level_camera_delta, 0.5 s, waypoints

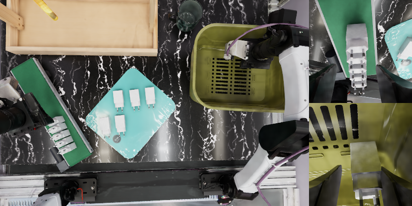R 420 675 186, 9 99 9, 5 -9 99, 51. L -340 584 -55, -1 99 12, 92 -4 40, 56. Camera 741, 4 100 1, 100 -4 0

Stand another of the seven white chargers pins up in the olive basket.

R490420500520502499499 L500500501500500500501
